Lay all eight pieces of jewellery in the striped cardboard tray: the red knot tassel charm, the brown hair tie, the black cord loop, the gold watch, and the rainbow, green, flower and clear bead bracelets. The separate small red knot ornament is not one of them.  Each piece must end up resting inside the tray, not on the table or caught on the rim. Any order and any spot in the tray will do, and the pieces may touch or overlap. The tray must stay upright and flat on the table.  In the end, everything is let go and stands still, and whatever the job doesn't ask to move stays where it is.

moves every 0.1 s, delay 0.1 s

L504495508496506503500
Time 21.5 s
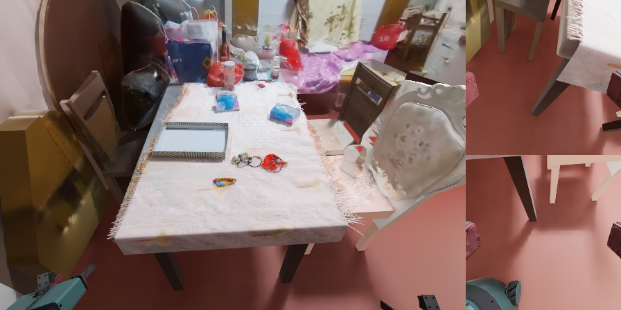C541 R602657292497577564600503501086e615614174 L393656310497554584594474520086e404625179 E500541

R499502499 L505492514491512507500
L506487518491514508500
L506487519491513508500
L505487519491513509500
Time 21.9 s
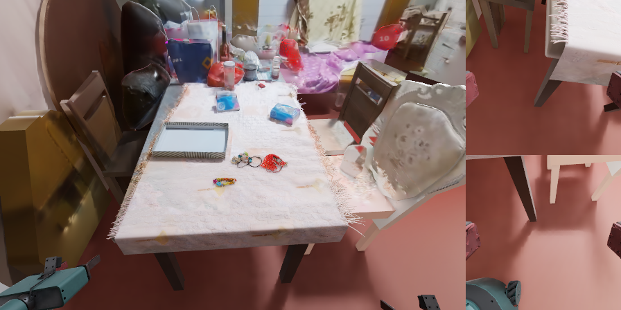C541 R602657292497577564600503501086e615614174 L397652317507565576598483506086e389630194 E500541

L505487519491514509500
L504488519491513508500
L504486519491513508500
L504486519491513508500
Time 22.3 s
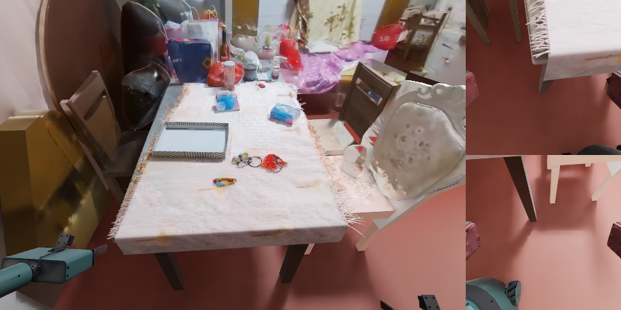C541 R602657292497577564600503501086e615614174 L401646324514576564599493487086e373632219 E500541

L504486520491513508500
L504486520491513509500
L503486520491513509500
L503486519492513508500
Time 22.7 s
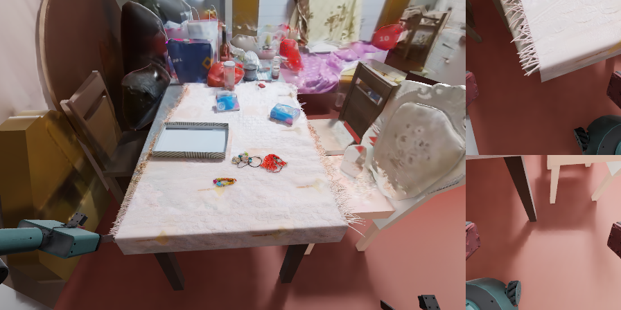C541 R602657292497577564600503501086e615614174 L404641332517586549594501467086e364626246 E500541

L503485520492513507500
L504485520491513507500
L504485520491512508500
L504485520491512508500
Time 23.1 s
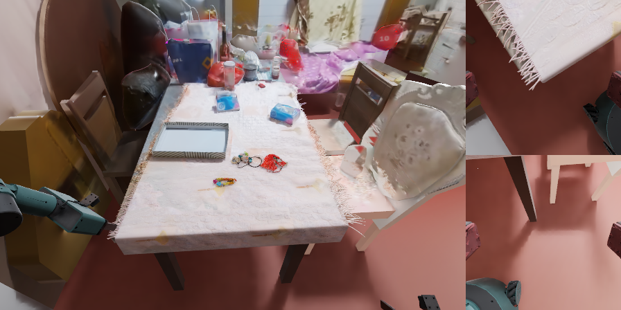C541 R602657292497577564600503501086e615614174 L407636339515593533585505448086e363615268 E500541

L504485519491513507500
L504485519491513507500
L504485520492512507500
L505485519491512507500
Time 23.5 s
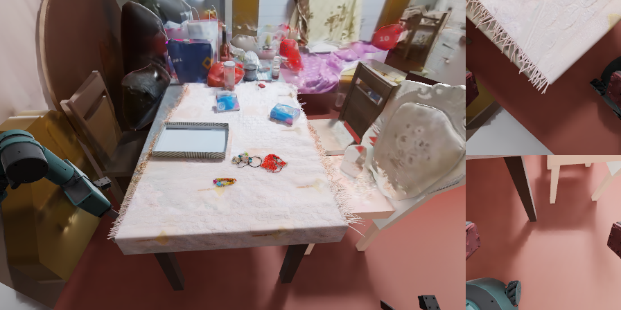C541 R602657292497577564600503501086e615614174 L410631347510598517572505431086e367601285 E500541

L505485518491512507500
L505484519491512507500
L505485519491512507500
L502490511495507504500
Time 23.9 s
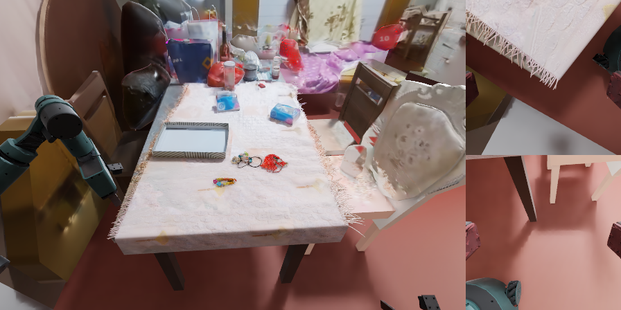C541 R602657292497577564600503501086e615614174 L413626355501600502557501418086e374589297 E500541

L500496503
L498500500
L497501500
L497501500
L496500500
L498500500
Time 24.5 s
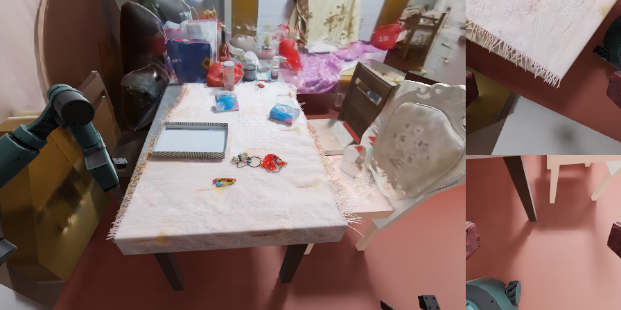C541 R602657292497577564600503501086e615614174 L413624356500600501555501417086e377585300 E500541

hold
B505499495
B510497489
B514496484
B517495482
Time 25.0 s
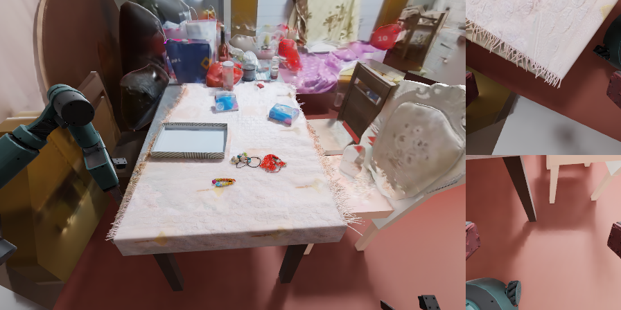C541 R603657292498577564600503500086e615614174 L415624357500600501555501416086e378585302 E500541

B518494481
B518494481
B518494481
B518494480
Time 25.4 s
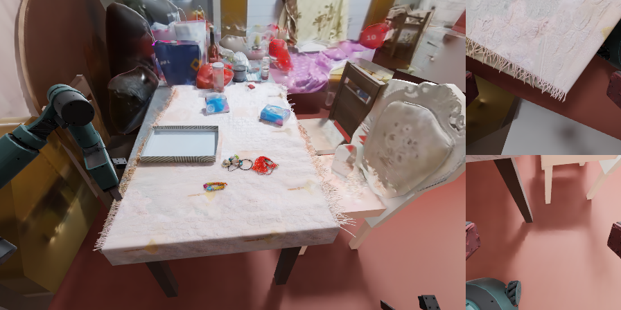C542 R601657288498577564600503500086e614614170 L413624354500600501555501416086e377585299 E500541

B518494480
B518494480
B518494480
B518494481
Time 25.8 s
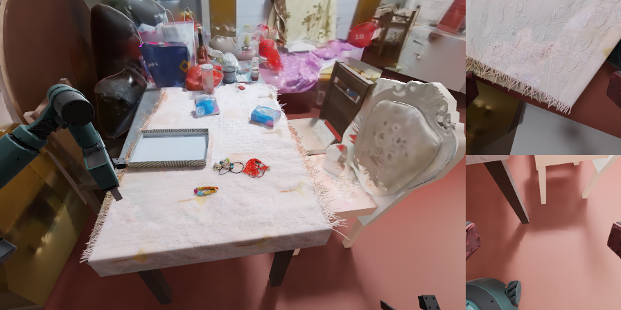C542 R599662292498577564600503499086e611618174 L412629359500600501554501416086e375590304 E500541

B518494481
B518494481
B518494481
B518494480
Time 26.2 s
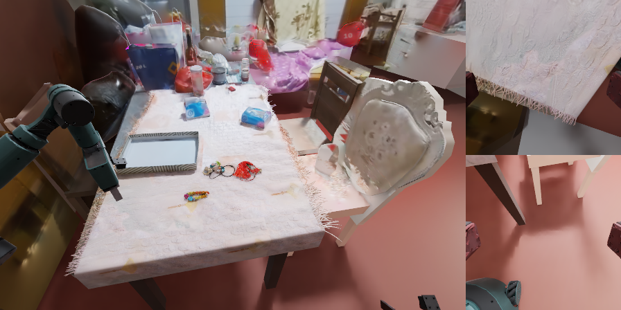C542 R601658287499577564600503499086e611614169 L413625355500600501554501416086e376586300 E500541

B518494480
B518494480
B518494480
B518494480
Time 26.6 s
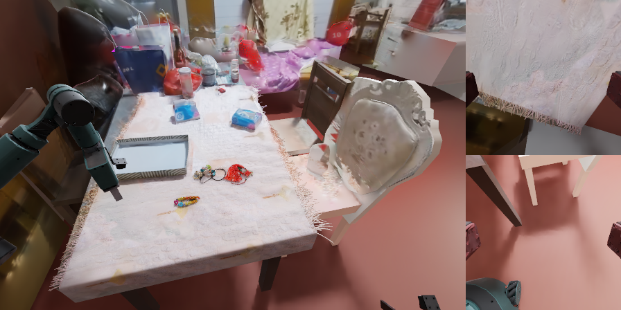C542 R608659292498577564600503500086e619616174 L420626358500600501554501416086e383587303 E500541

B518494481
B518494481
B518495481
B518495481
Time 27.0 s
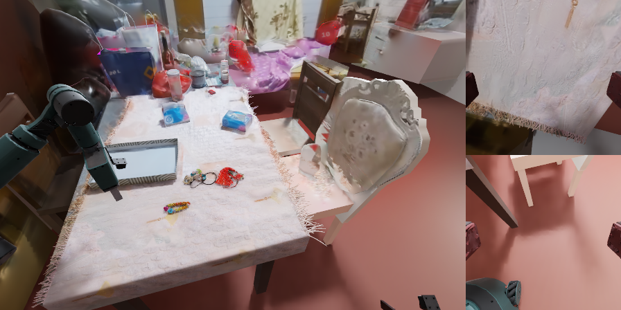C542 R602657287498577564600503500086e614614169 L414624352500600501555501416086e377585297 E500541

B518495480
B518494480
B518494480
B518494480
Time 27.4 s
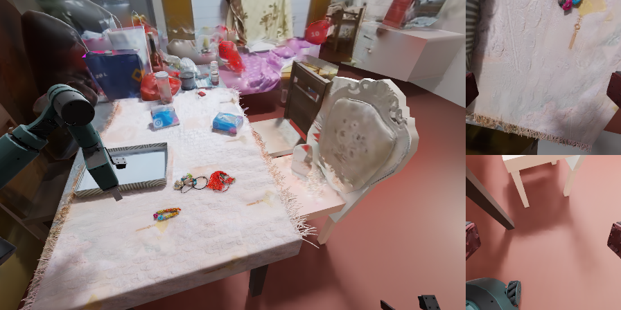C542 R603659291498577564600503500086e615616172 L415626356500600501555501416086e378587301 E500541

B518494480
B518494481
B518494481
B518494481
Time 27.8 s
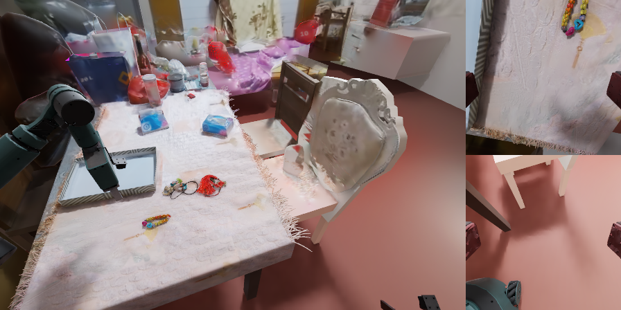C543 R605661290497577564600503501086e619617172 L417628354500600501555501417086e381589299 E500541

B518495480
B518495480
B518495480
B518494480
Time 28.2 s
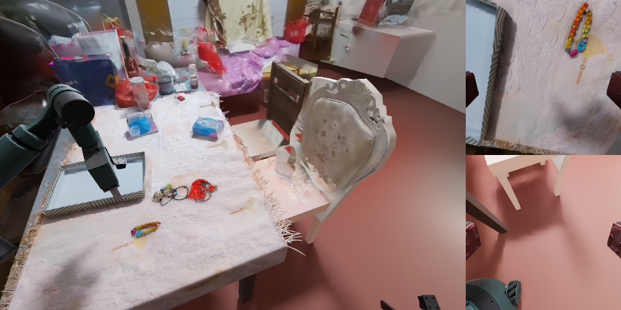C542 R604658290498577564600503500086e615615172 L416625356500600501554501416086e379586301 E500541

B518494481
B518494481
B518494480
B518494480
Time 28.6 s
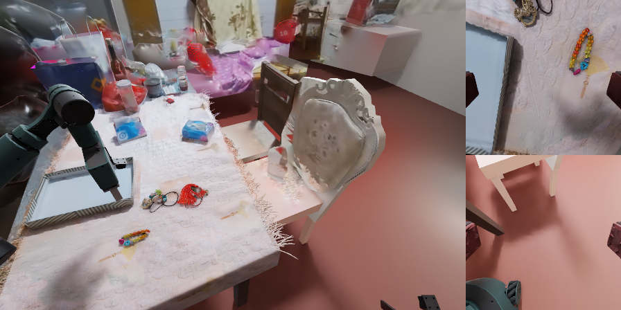C542 R604659291498577564600503500086e615616172 L416627357500600501554501416086e379588302 E500541

B518494480
B518495481
B518495481
B518495481
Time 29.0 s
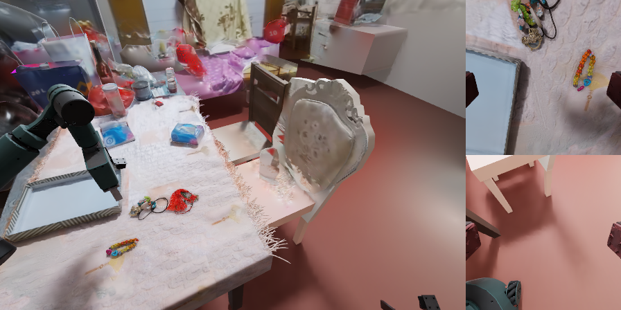C542 R604658291498577564600503501086e617614173 L415625355500600501555501417086e379586300 E500541

B518495480
B519494480
B519494480
B519494480
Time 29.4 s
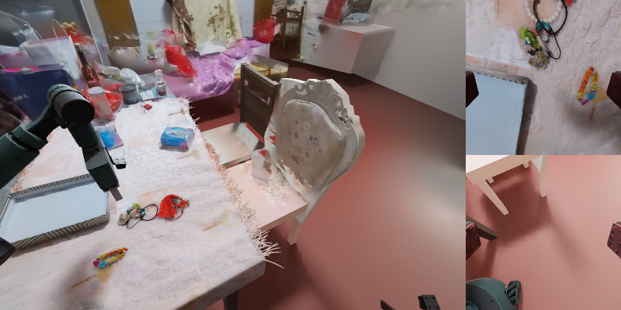C542 R605655293498577564600503500086e617611174 L416622358500600501555501416086e380583303 E500541

B518494481
B518495481
B518495481
B518495480
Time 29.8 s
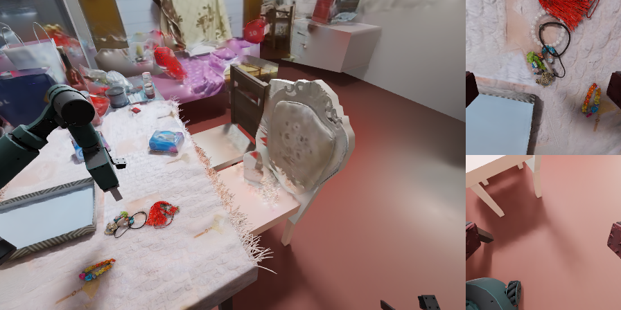C542 R602655293498577564600503499086e613611175 L414622359500600501554501416086e377583304 E500541

B518495480
B518494480
B518494480
B518494481
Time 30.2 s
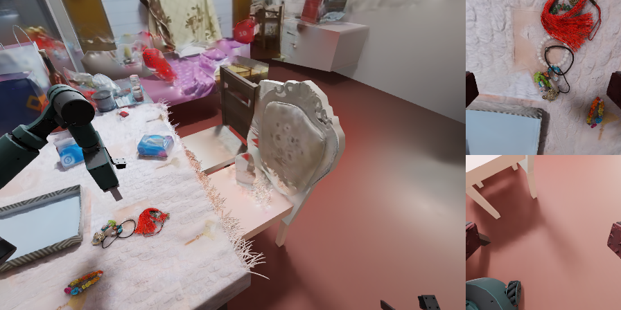C542 R607660292498577564600503500086e619617174 L419627357500600501555501416086e382588302 E500541

B518495480
B514496486
B509498491
hold
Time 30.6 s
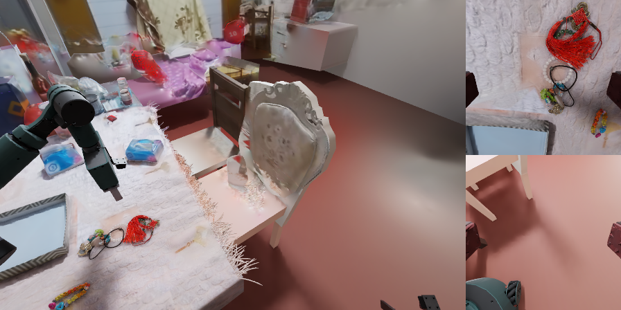C542 R600660290498577564600503500086e612616172 L411627354500600501555501417086e375588298 E500541

hold
hold
hold
E760505
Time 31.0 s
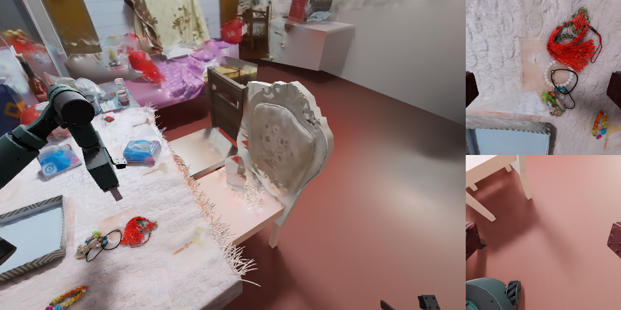C541 R602658292498577564600503500086e615614174 L414625357500600501555501417086e378586302 E509542

E760505
E716503
E647501
E575500
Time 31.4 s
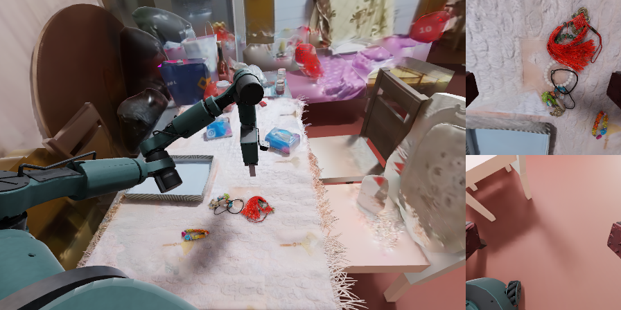C540 R612656218537577552580503440086e552612116 L501623383501600501494501400086e438584360 E541542

E519500
hold
hold
L505520490500503500500e502513492
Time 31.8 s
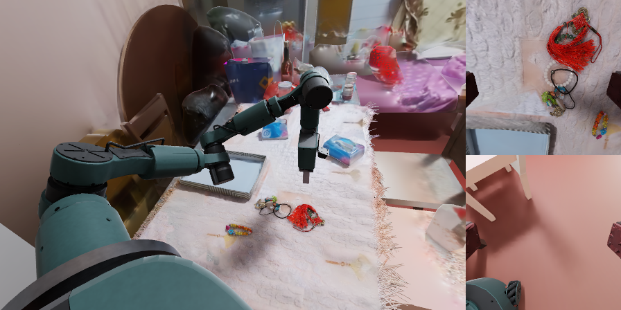C538 R605660190549577541562503422086e520617106 L539627378501600500469501405086e473592369 E552542

L514564465500511501500e505542473
L518594441500517501500e505560456
L512576445499514500500e501550460
L503533473499506500500e499523481
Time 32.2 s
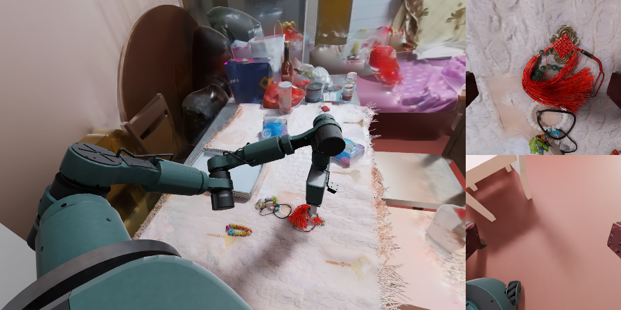C538 R605660190549577541562503422086e520617106 L545657359500600500452500413086e474604360 E552542

L500507494
hold
hold
hold
L501502501500501500463
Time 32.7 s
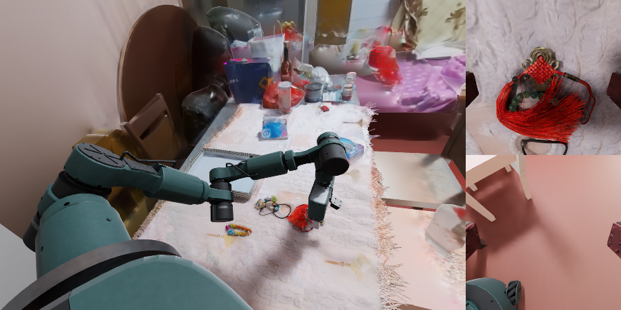C538 R605660190549577541562503422086e520617106 L545658358500600500451500413086e474608356 E552542

L501503501500501500463
L500503500500501500478
L500504500500501500495
L500503500
